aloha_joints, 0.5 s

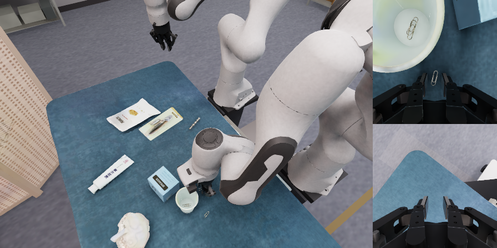R joints -12 -35 -40 -159 -42 120 77, 183 -543 213, -19 -13 -97, -60 80 1, 26. L joints -7 16 -14 -152 19 167 -78, 373 80 19, 0 0 -100, -9 -100 0, 24. Camera 581 306 795, -32 -53 -79, -86 52 0
[-0.123, 0.280, -0.243, -2.655, 0.323, 2.914, -1.363, 0.28, -0.211, -0.619, -0.696, -2.776, -0.727, 2.102, 1.345, 0.30]

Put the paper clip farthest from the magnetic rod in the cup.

[-0.125, 0.279, -0.241, -2.655, 0.323, 2.915, -1.363, 0.00, -0.211, -0.619, -0.696, -2.776, -0.727, 2.102, 1.345, 0.30]
